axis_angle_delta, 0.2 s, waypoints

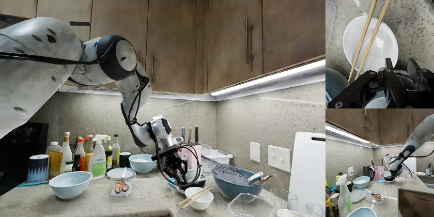R 666 -148 100, -1 -46 -89, 0 89 -46, 30. Camera -26 -315 405, 92 38 6, 38 -93 4

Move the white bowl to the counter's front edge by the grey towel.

position: -0.1 -0.7 -1.4; rotation: 0.95 -0.32 0.02 0.3; gripper: 3.0
